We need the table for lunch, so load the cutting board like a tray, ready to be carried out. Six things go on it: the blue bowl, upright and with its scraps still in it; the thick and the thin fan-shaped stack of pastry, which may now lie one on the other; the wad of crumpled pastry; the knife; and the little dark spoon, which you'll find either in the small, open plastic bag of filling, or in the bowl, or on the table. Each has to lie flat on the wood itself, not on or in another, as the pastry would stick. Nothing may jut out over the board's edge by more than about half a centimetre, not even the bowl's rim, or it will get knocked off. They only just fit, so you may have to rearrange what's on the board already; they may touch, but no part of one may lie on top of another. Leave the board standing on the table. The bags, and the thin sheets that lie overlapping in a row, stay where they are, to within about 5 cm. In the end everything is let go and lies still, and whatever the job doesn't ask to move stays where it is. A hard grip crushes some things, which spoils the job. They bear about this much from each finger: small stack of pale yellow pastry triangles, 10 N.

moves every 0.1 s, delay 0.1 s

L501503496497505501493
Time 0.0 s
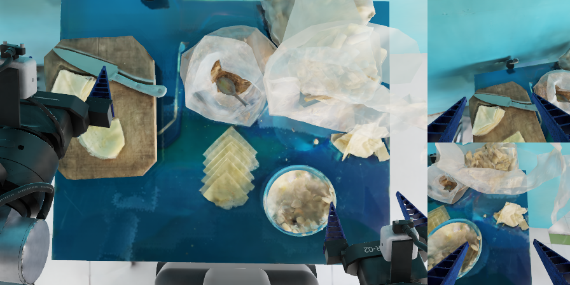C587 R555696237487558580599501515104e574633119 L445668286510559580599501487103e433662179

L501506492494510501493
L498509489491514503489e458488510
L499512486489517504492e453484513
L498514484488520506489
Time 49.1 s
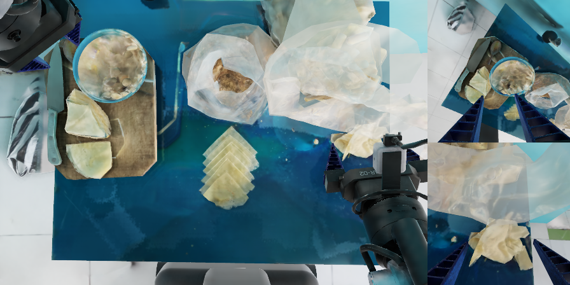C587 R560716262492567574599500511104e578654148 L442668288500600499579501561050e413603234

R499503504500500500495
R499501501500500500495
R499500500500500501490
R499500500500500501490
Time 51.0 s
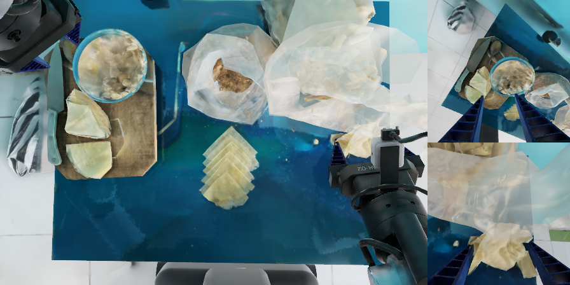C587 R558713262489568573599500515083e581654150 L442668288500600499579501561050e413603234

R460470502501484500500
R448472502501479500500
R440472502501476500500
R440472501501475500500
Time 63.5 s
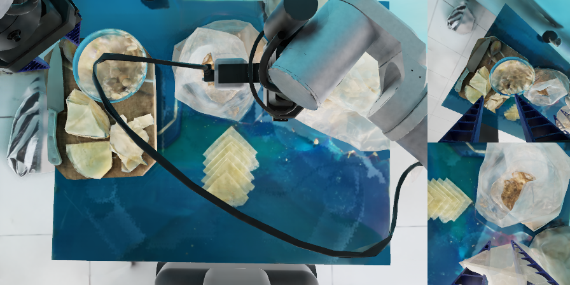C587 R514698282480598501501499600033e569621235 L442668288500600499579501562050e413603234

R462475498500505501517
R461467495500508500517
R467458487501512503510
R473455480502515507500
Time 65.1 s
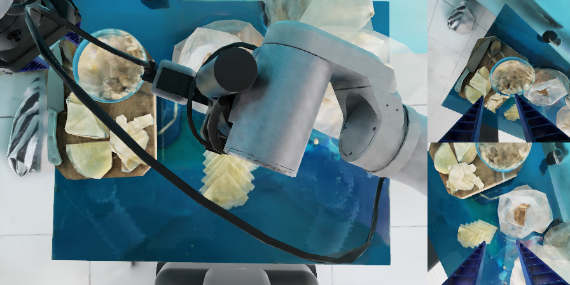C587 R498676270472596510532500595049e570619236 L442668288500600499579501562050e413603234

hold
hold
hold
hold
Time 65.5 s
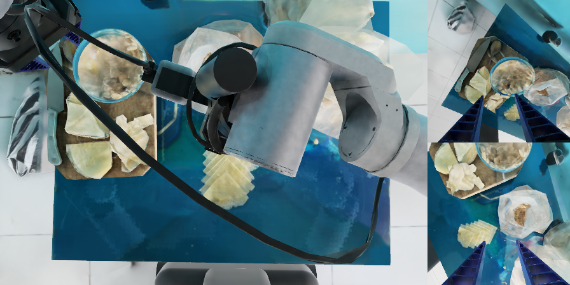C587 R498676270472596510532500595049e570619236 L442668288500600499579501562050e413603234

done
